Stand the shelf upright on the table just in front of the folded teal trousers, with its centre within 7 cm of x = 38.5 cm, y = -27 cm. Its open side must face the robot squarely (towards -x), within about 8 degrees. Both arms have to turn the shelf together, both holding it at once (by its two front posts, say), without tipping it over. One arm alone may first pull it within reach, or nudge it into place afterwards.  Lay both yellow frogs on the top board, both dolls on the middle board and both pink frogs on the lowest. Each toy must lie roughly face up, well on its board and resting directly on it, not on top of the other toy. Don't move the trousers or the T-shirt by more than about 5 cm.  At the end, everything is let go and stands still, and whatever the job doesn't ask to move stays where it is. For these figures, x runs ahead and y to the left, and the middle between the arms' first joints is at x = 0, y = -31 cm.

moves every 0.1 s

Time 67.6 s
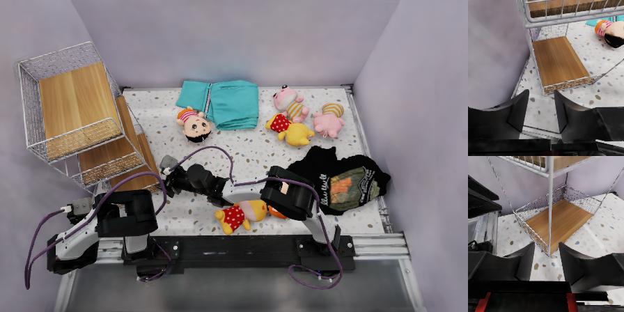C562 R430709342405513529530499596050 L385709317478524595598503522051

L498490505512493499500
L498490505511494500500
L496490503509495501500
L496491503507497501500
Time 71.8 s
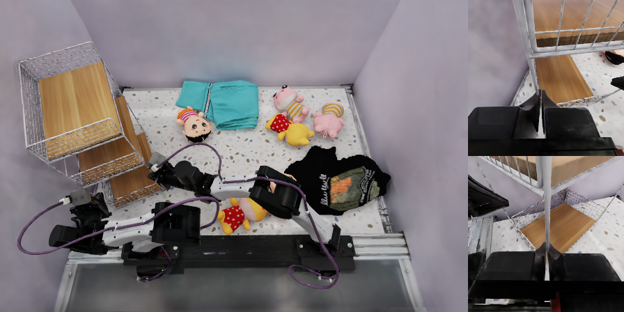C562 R420710345405513530530499596004 L382708328475514596597498525004

R500500498 L495498499
R500501490499498499504 L496497499499500502504
R500502482498497499500 L496496500
R500504469498494498500 L497495501500502502500
R500505456497492498500 L499494502500503502500
R502506444497491497500 L501493504500506502500
R504507434496489495500 L504492505501508501500
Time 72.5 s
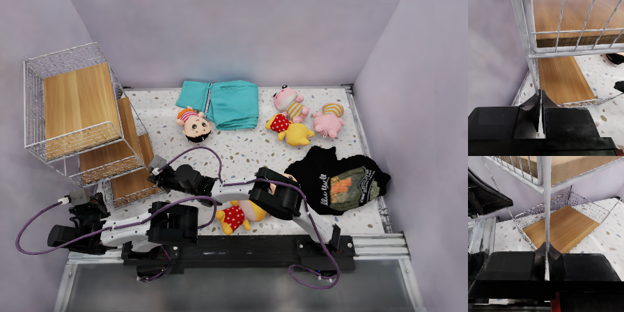C562 R421710342405510529529499596004 L381708328476514596597499524004

R507507431496489495500 L508492507501510501500
R509506433496490495500 L513493508502512500500
R511505437497491495500 L518492509504514499500
R512504441497492495500 L522492510504515499500
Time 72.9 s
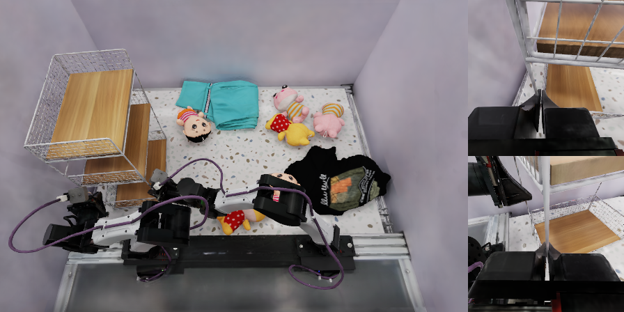C562 R423710329404511525526500597004 L381708329481516597598499519004

R512503443497493496500 L524492510505516498500
R513502446498494496500 L526492510505516498500
R512501449498494497500 L527492509506515498500
R512501453498495497500 L527491509506514498500
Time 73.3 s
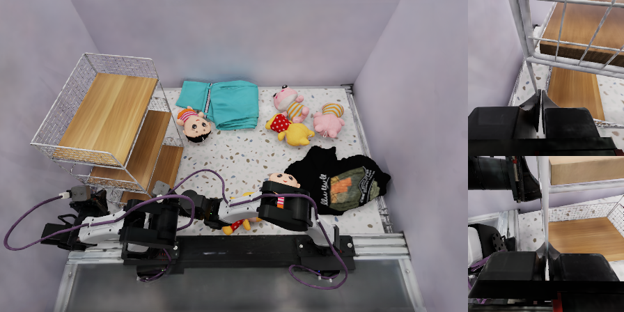C562 R426710319404512524524500597003 L384708331493516598600499507004

R512500457499496497500 L526492508505513498500
R512499461499496497500 L526493507504512497500
R512499463499496497500 L525493507504512497500
R512498462499496497500 L526492507503512497500
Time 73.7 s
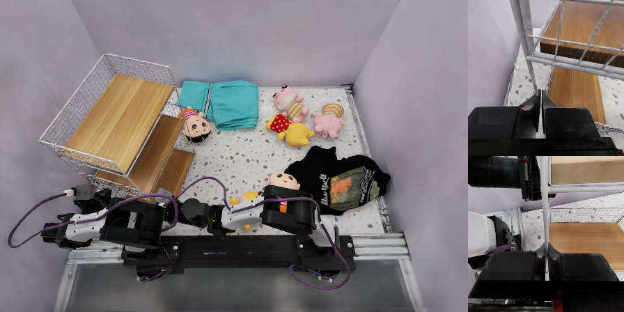C562 R428710315404512526527500596003 L389708333504516599600499496004

R513497462499497498500 L528493507503513497500
R514497461499497498500 L530494507502514497500
R515496462499498498500 L534494509501516496500
R515495463500499498500 L537494510500518497500
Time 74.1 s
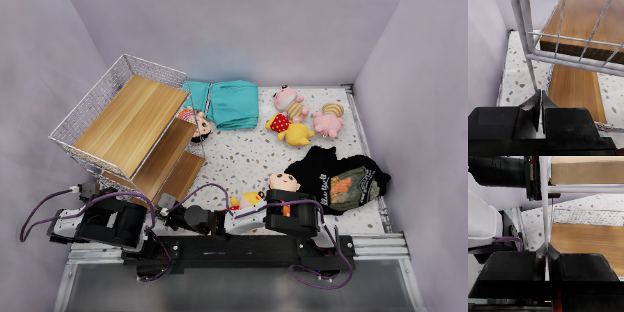C562 R432710312406512532532500595003 L395708335518514597598499482004

R516494468500501498500 L539494513500520497500
R516494472500503499500 L540494514500520496500
R515493480500504499500 L538493516500520496500
R515493488501506499500 L536492517501519496500
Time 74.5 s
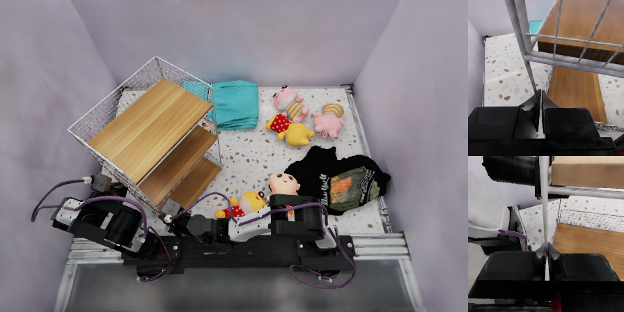C562 R436711309409512538539501592004 L405709340539515591592500461004

R514492494501506499500 L531491517501516496500
R513492499501507499500 L527491517501514496500
R513492502501507499500 L524490516502512496500
R513492505502507499500 L523490517503511495500
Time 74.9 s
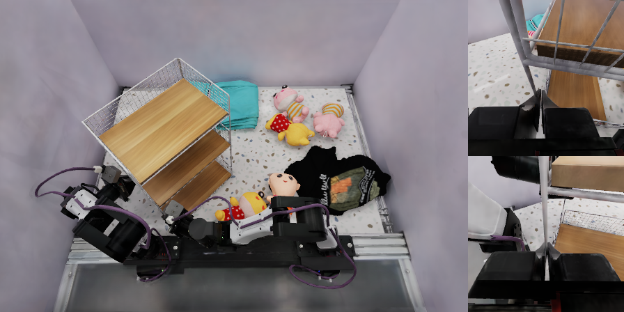C562 R438711310412513545546501589004 L413709345553518583584500446004

R513492507502507499500 L523490517504512494500
R513491509502508499500 L524489517504512494500
R513491511502509499500 L524489518504512494500
R513491512502509499500 L524489519504513494500
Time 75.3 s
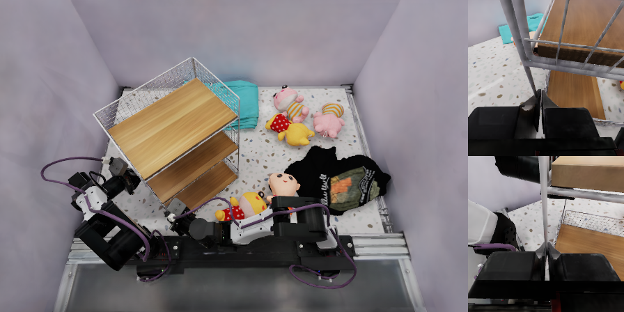C562 R440711313415512552552501585004 L418709351562518576578499437004

R513491516502510499500 L525489521504514495500
R514491519502510499500 L525490523504514495500
R514491523502511498500 L527490527504515496500
R515491527502513498500 L528490529504516497500
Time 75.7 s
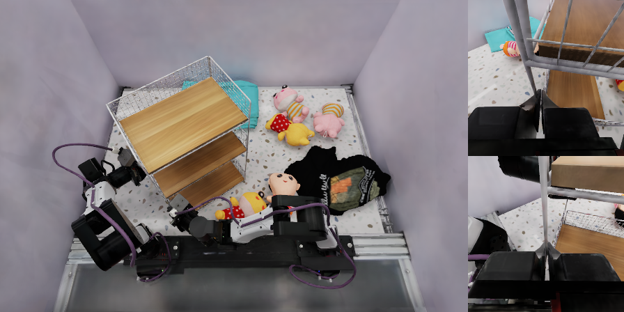C562 R442711318420512559560501580004 L425709358572517568569499428003

R516491531502514498500 L530490533503517497500
R516492535502516498500 L530490536503517498500
R513491529502513498500 L520490528502512499500
R512491532503514498500 L519490529502511499500
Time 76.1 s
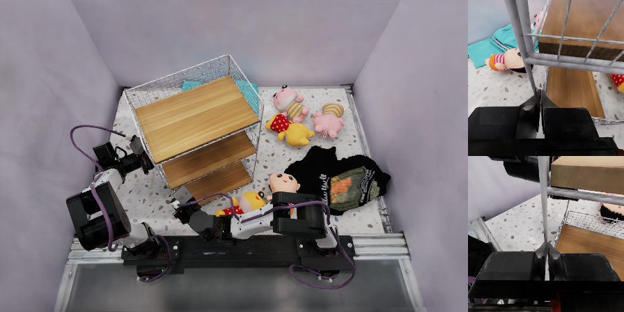C562 R445711325427512567568501574004 L434709367582515555556498417003

R512491535503515498500 L519490531502511499500
R510491530503513498500 L515490528502509500500
R511492535503515498500 L517490532502510500500
R511492537503515498500 L518490533502509500500
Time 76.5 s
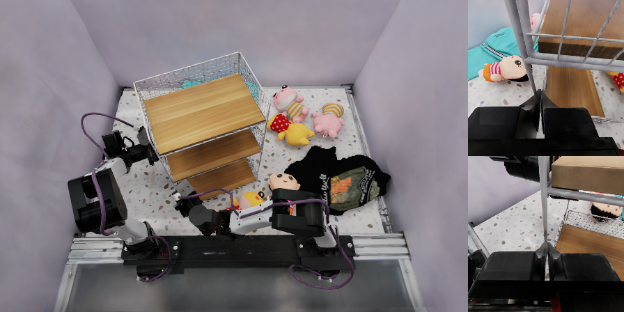C562 R447711332433513573574501568004 L440709375587515547547498412003

R510491533503514497500 L515490529502508500500
R512492537503515497500 L518491532502508500500
R513492539503516497500 L519491534502509500500
R512492534503514497500 L515491528502507500500
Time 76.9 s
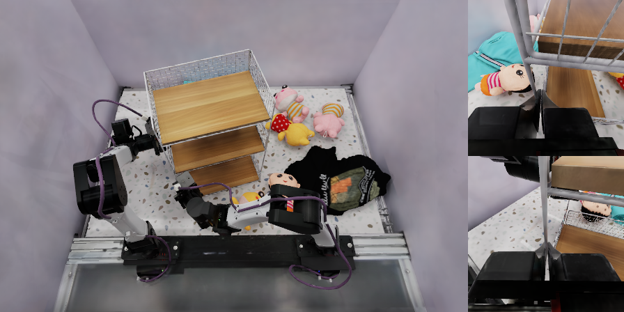C562 R448711340440513579580501560004 L445709384591514538539498408003

R513492537503516497500 L517491532502508501500
R514492537503516497500 L517491531502508501500
R512492533503515497500 L514491527502507501500
R513493532503514497500 L514492527502507501500
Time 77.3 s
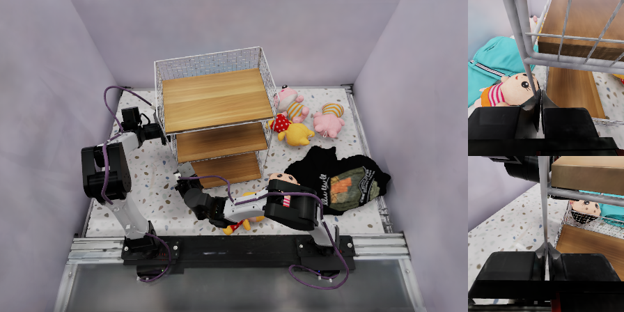C562 R449711348448513584585501552004 L451709392594515531532498405003

R512493528503513496500 L511492523502505500500
R511492527503512496500 L510492523502505500500
R511492525503512496500 L510492522502505500500
R510493522502510496500 L508493519502504500500
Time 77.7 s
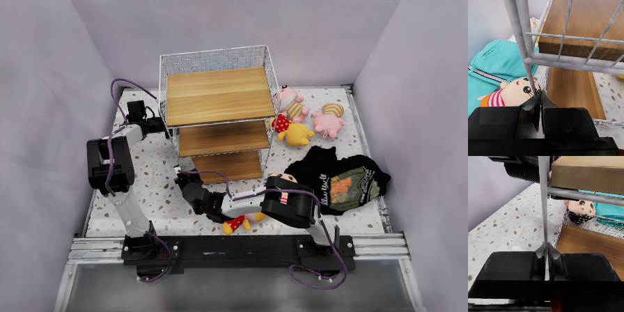C562 R450711354453513587588501547004 L454709398595514526527498404003

R510492519502510497500 L507493517502503501500
R509492516502509496500 L505493514502503501500
R509492515503508496500 L505493513
R509492515503508496500 L504493513
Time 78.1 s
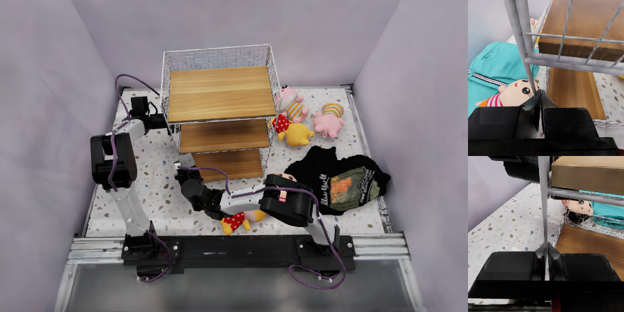C562 R450711357456513589590501544004 L456709400596514523524498403003

R508492514502508497500 L504493513501502501500
R508492514502508497500 L504493514
R508492513502507497500 L503494512
R507493509502506496500 L501493508
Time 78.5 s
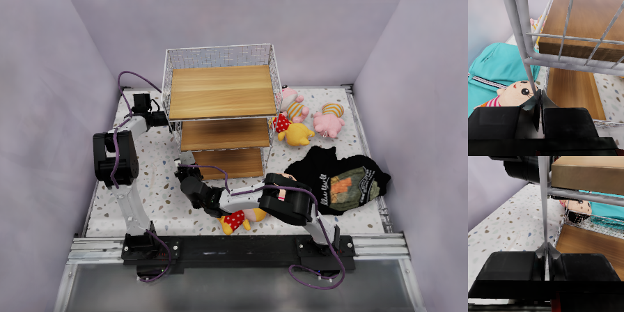C562 R451711359458513590591501542004 L457709403597515522522498402003

R507492507502506496500 L500494506
R507492507503506496500 L499494506
R507492506503505496500 L500494506
R507492506503505496500 L499493506
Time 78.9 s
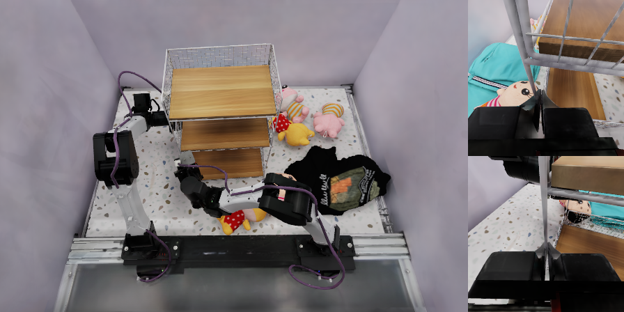C562 R451711359459513590591501542004 L457709403597515521522498402003

R506493506502505497500 L499494506
R506493505502505497500 L499494505
R506493504502504497500 L498494504
R505493503502503497500 L498494503
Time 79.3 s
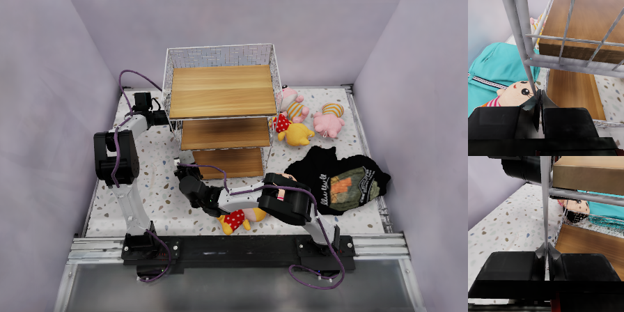C562 R451711360461513591592500539004 L458709403596516521522498402003

R505493503502502498500 L498494503
R504493502502502498500 L498494502
R504493502502501498500 L498494502
R503494502 L499494501
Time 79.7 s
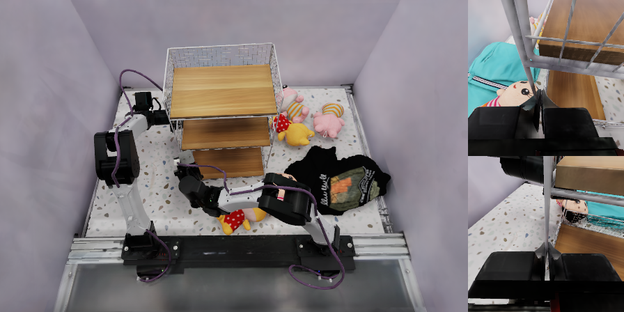C562 R452711360462513591592499539005 L458709404596516521522498402003

R503494502 L499494501
R502494501 L499494501
R502494501 L499494501
R499497500500500502490 L500497499501501499490
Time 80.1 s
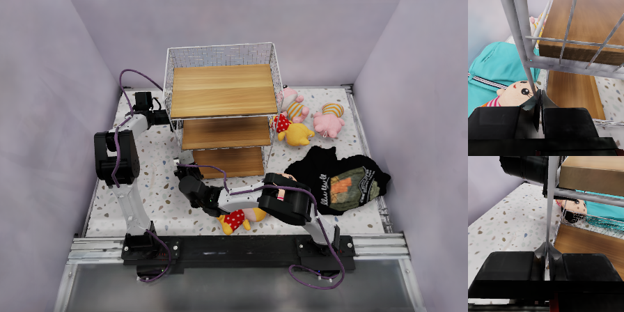C562 R452711360462513592592497539005 L458709404596517522522498403003

R497500498499499503495 L501500498
R497500498499499503535 L501500498500501499538
R497500498499499503535 L501500498500501499538
R496500498498499505529 L501501497500501499531
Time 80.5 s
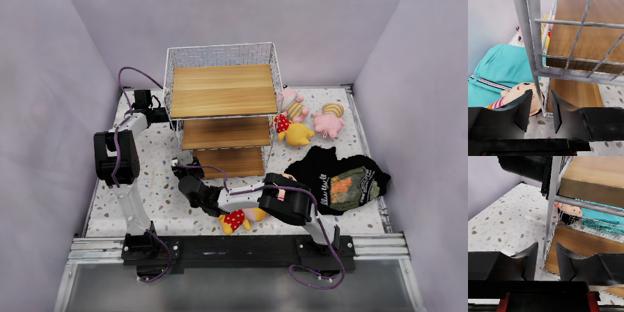C562 R453709361464512593593492537037 L458707405596516522523500403038

R493504497496497507500 L501507492
R492508496496496507500 L501510490497501499500
R492508496496496507500 L502510490
R493508496496496507500 L502510490
